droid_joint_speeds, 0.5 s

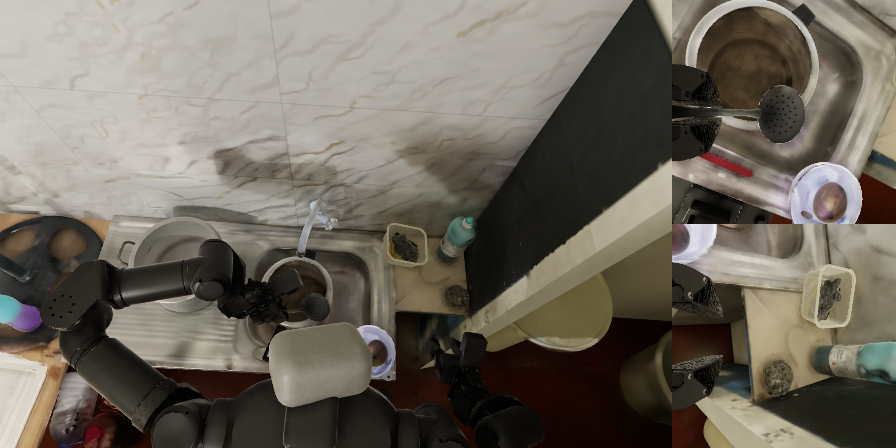R joints 62 -25 -59 -164 -92 57 -31, 249 -329 162, 67 -1 -74, -8 -99 -7, 39. L joints 77 120 85 -136 125 66 32, 295 111 182, 15 -31 -94, -90 -43 0, 9. Camera 10 -23 1280, 46 1 -89, 5 -100 2

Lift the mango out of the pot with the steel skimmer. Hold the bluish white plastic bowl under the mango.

[0.00, 0.00, 0.00, 0.00, 0.00, 0.00, 0.00, 0.57, 0.29, -0.53, 0.04, -0.05, -0.77, -0.27, -0.58, 1.00]
